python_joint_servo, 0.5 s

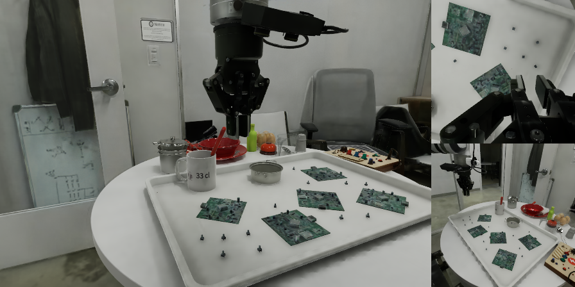R joints 10 8 18 -126 -2 133 21, 478 257 218, -2 0 -100, -16 99 0, 17. Camera 129 497 305, 84 -47 -25, -49 -87 -2
arm.servo_j([0.176, 0.143, 0.315, -2.207, -0.039, 2.329, 0.359])
arm.gripper.move(0.017)

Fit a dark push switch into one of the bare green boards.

arm.servo_j([0.216, 0.365, 0.292, -2.120, -0.148, 2.462, 0.454])
